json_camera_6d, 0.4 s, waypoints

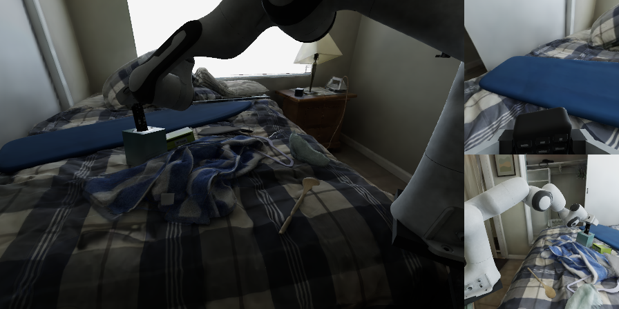R -339 -185 810, -72 37 59, 50 -31 81, 39. Camera 518, -1 -89 -46
{"arm": {"position": [-0.339, -0.185, 0.810], "rotation": [-0.479, -0.877, -0.041, 0.498, -0.310, 0.810], "gripper": 0.039}}

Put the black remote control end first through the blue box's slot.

{"arm": {"position": [-0.337, -0.140, 0.828], "rotation": [-0.464, -0.884, -0.060, 0.490, -0.313, 0.813], "gripper": 0.000}}
